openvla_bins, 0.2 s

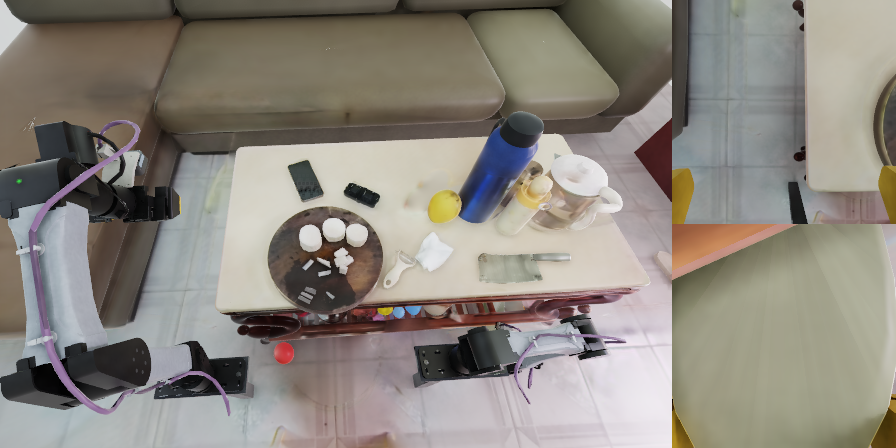R 563 438 1169, 17 1 99, 94 30 -16, 78. L -380 -33 641, -2 5 100, 100 -6 2, 93. Camera 1290, 0 -53 -85

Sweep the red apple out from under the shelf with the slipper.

144 127 128 129 143 144 107 128 128 128 128 128 128 255
